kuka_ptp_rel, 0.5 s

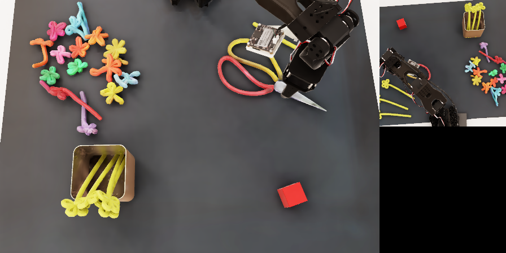R joints -45 33 -20 79 -70, 178 171 31, 0 -1 -100, -89 46 -1, 24. Camera 385 14 561, -24 -1 -97, -4 100 0

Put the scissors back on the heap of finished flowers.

PTP_REL {A1 0.40, A2 2.29, A3 1.71, A4 -4.37, A5 1.16}
GRIP(24.9)
